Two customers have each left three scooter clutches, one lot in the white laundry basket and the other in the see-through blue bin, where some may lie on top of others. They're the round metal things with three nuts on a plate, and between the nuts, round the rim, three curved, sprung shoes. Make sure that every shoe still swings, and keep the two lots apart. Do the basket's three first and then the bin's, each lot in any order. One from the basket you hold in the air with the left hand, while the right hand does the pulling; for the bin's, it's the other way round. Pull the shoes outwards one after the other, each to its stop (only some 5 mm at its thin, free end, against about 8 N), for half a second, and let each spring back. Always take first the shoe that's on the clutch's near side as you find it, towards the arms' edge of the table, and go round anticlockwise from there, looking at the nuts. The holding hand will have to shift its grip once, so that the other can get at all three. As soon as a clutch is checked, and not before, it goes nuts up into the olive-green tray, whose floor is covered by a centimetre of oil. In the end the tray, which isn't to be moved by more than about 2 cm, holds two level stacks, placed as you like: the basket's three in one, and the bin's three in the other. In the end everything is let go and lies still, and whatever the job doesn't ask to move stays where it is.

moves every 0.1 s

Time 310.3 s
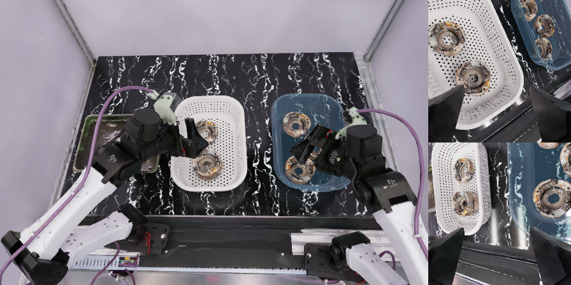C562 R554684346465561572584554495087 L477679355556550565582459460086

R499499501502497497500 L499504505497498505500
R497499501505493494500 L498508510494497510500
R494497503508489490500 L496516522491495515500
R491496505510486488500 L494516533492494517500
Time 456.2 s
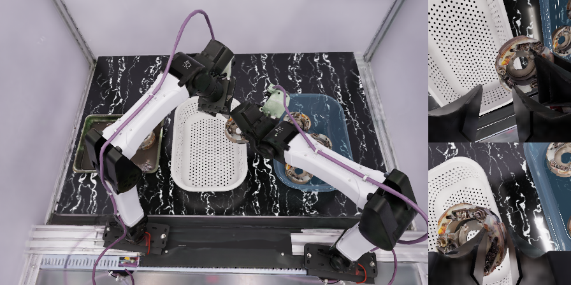C562 R522693373507563577591527469026 L498679377529589535594481472040

R513499497503518497490 L512523490491480493500
R514500497503517496490 L513522489492481493500
R514501496502517496490 L513520488492481492500
R515502496502517495490 L514518489492483492500
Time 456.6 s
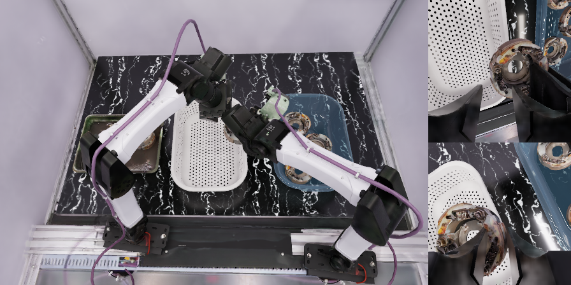C562 R521693371516564575587526459026 L498681375529588537596473490040

R516503497502516494490 L515516492492484492500
R517502498503513494490 L513516494493488495500
R519501499503510494490 L511518494494492498500
R519499500503508494490 L509519493494496500500
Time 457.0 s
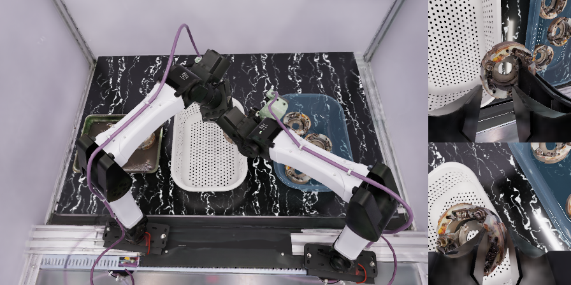C562 R521694370521565573584526453026 L500681375531587539594466500040

R518498501503507493490 L507519493495498501500
R517498502503506493490 L506518493495498501500
R517497502504506493490 L506518492495499502500
R515498502504505494490 L505516493495499502500
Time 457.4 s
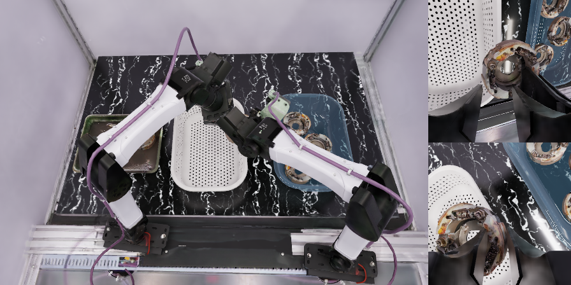C562 R523694370524564573583525451026 L501683374531587537594466502040

R513498502503504495490 L504511497497500501500
R510500501502503496490 L502509500
R507501500501502497490 L501508501
R505502500 L501506501
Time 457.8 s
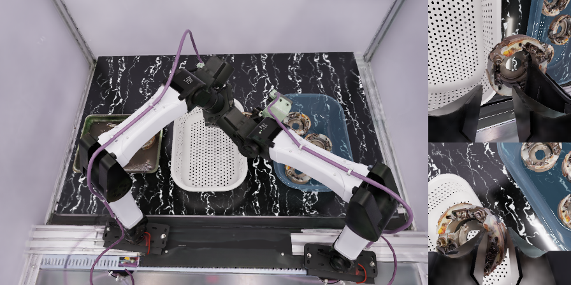C562 R525693371528561574583524449026 L501684373531588536594466503040

R503502500 L501506501
R502503499 L500505500
R502503499 L500503500
R501503499
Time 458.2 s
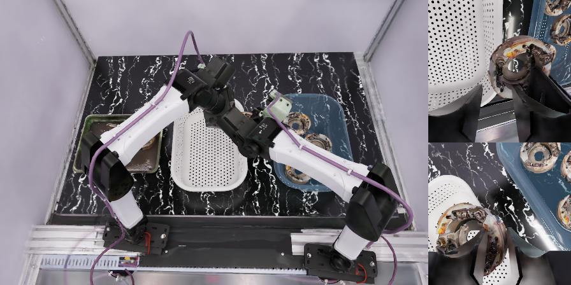C562 R525693371528561574583524449026 L502686374530589536594467503040

R501503499
R501503499
R501503499 L502505500500499500500
R501503499 L503511499500497499500
R501503499 L504515500
R501503499 L505514501
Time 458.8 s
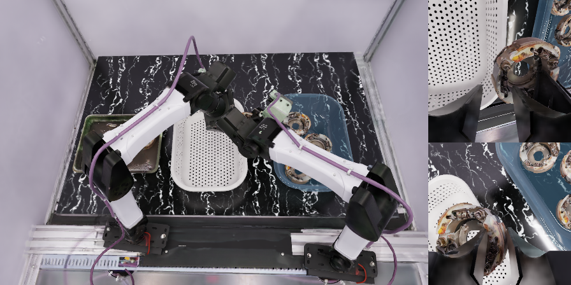C562 R525693371528561574583523449026 L502690373529590534595468505040

L507507504
L507504505502499498500
L506504503
L505506502
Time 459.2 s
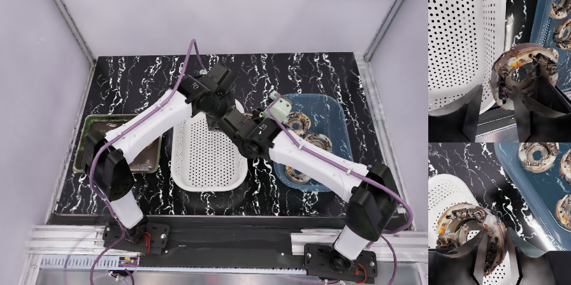C562 R525694370529561574583523449026 L503692374530589535594466505040

L504507502
L504508502
L504506501
L503503501
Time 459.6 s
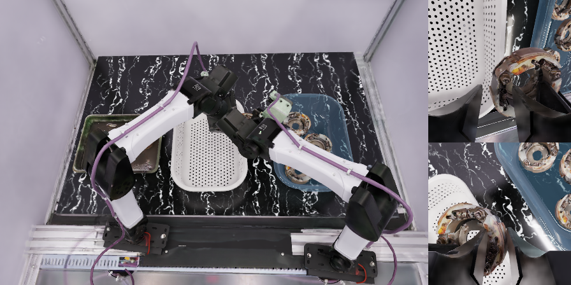C562 R525694370529561574583523449026 L504694375530589535594466506040

L503501500
L502500499
hold
hold
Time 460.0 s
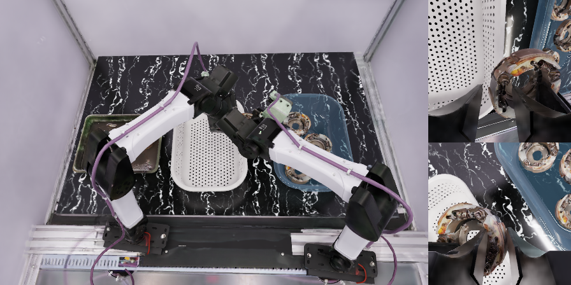C562 R525694370529561574583523449026 L504694375530589535594466505040

hold
hold
hold
hold
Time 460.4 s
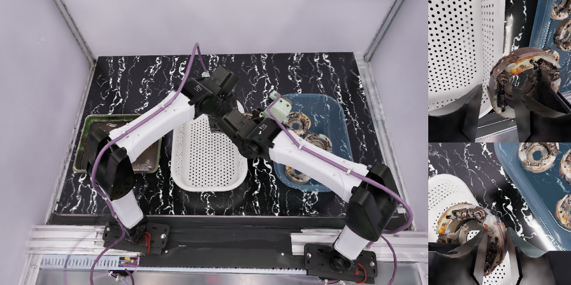C562 R525694370529561574583523449026 L504695375530589535594466506040

hold
L500500500500500500460
L500501500500500499460
L500501499500500499474
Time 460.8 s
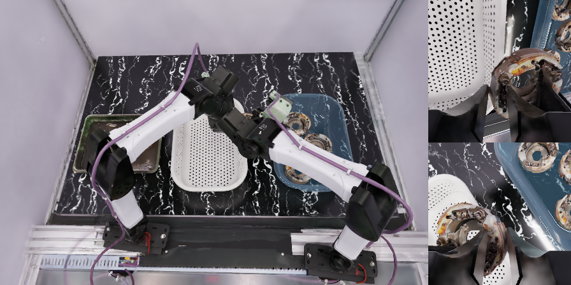C562 R525694370529561574583522449026 L504695375530589535594466506025

L501500499500500498476
R499506498497499499490 L503491501501500496476
R499512496495498498490 L505484502503500494476
R500512496495499498516 L505484502503500494490
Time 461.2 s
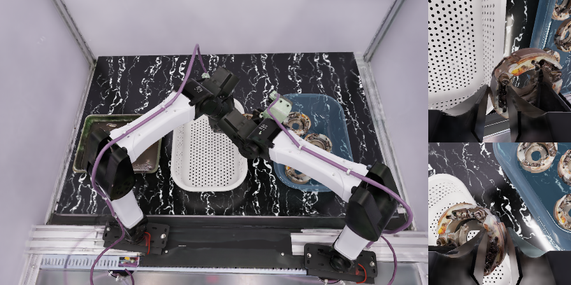C562 R526694370529561574583522449026 L504695375530589535594466506025

R500512496495499498516 L505484502503500495490
R500506492495499498515 L505484502503500495490
R503503483493498496500 L509479504503501492490
R506494474490495494500 L515472507506504489490
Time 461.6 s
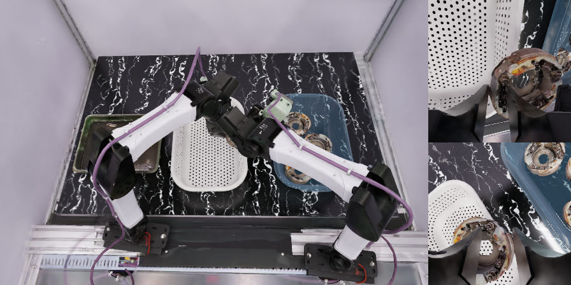C562 R524691372527558577581529449042 L501699373523592533596473508025

R508486467489492493500 L518470509507507488490
R508491470487484490500 L518470511507515489490
R508501476485477487500 L520469513507522489490
R507512486483471485500 L521469516507528490490
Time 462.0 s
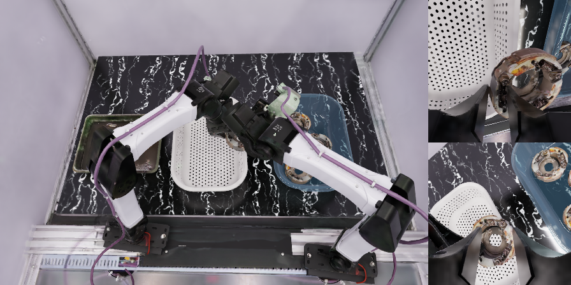C562 R524678369519554582584533458042 L502700373526592530596474498025

R503523495481466485500 L521469519507531491490
R501531501480464485500 L520468520507532491490
R497533502481462486500 L518468517507533492490
R492534495482467488500 L516469511505526491490
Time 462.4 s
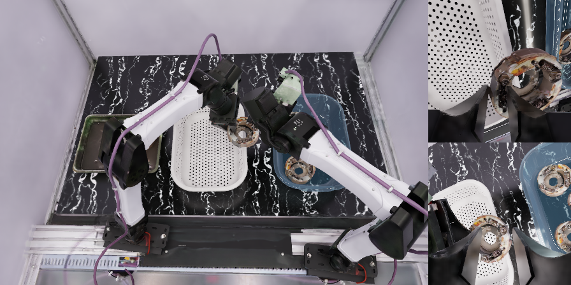C562 R528675375505556582593526476042 L504699378531592524593476474025

R489536493483468490500 L515470507504525491490
R489537492484470491500 L513471505503523491490
R491538492484471492500 L513471505503522491490
R493537491485475492500 L513472505502518491490
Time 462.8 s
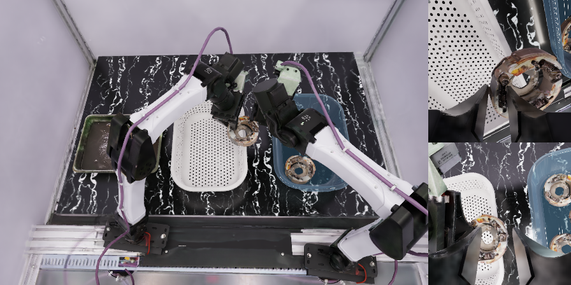C562 R527676378493558581597522492042 L505699380533592519588478457025

R491536489486472493500 L512473504502520491490
R490537489486470494500 L512473504501523492490
R491538488486470494500 L511474503501522492490
R490536487486471495500 L510475501500521492490
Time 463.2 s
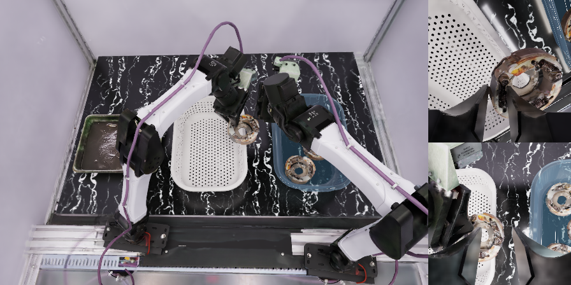C562 R528677381483559579598520506042 L507699383534593515580480443025

R487534484487471495500 L507476498500520492490
R487534482487476496500 L506475495499515492490
R489534481487481496500 L507475494499511491490
R490534481487485496500 L507474493498507490490
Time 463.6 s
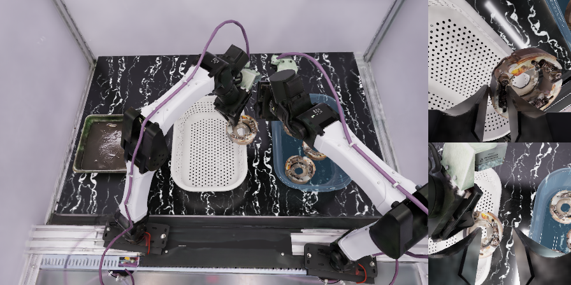C562 R526677382474560576596519518042 L506699383533594512574482435025

R491534481487487496500 L507474494498506490490
R492534481487488496500 L508474495498505489490
R493534482487488496500 L509474495498504489490
R494532483488490497500 L509477495498503490490
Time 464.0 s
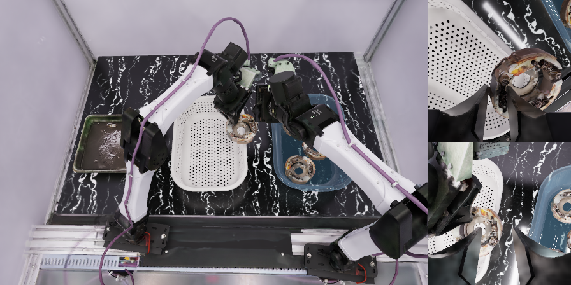C562 R526679380471562573596518522042 L507697384536593511572480433025

R495526485489492498500 L508482494498503492490
R496520489491494499500 L506488493498502494490
R496513493494496499500 L504492493498502496490
R498508497496498500500 L502495496
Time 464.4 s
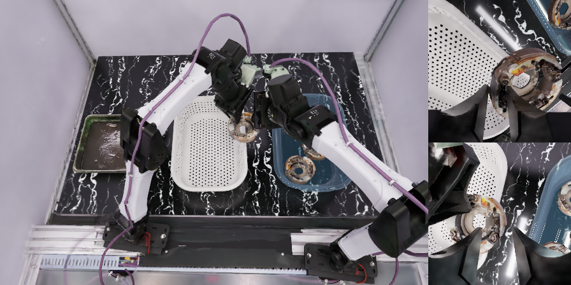C562 R525685377468568566595518527042 L508694382541591508569475432025

R499504499 L501495498
L500496499
R500498501 L500496500
R500498502 L500496500
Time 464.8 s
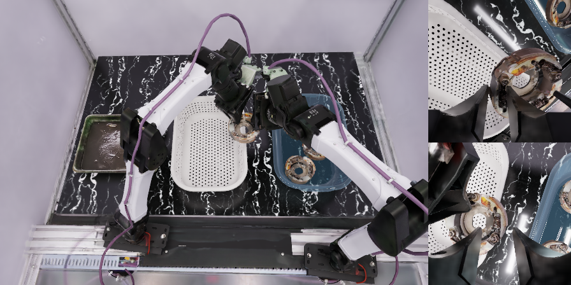C562 R524685377467569565594519527042 L508694382541591507569474432025

R500498502 L500496500
R500498502 L500496501
R500498501 L500496501
R500498502 L500496500
R500498501 L500496501
R500498502 L500497501
R500498502
R500498501
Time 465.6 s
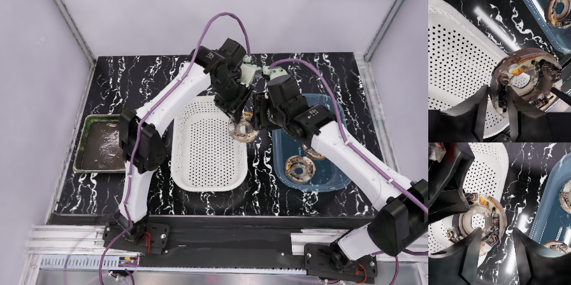C562 R524685377468569565594519527042 L508693382542590508568474432025

R500498501
R500498501
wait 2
R498502502500501500500
R497505504
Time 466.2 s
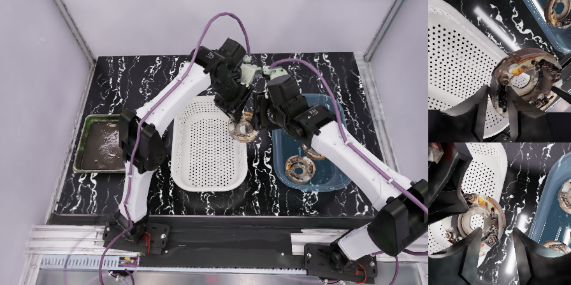C562 R525686377469569565595518526042 L508693382542590508568474432025

R496510507
R496511508
R496511508
R496511507
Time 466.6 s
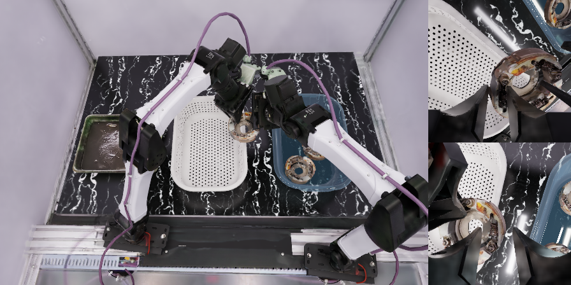C562 R524688379469569565595518526042 L508693382542590508568474432025

R497510505
R497510505
R497511504
R497511505
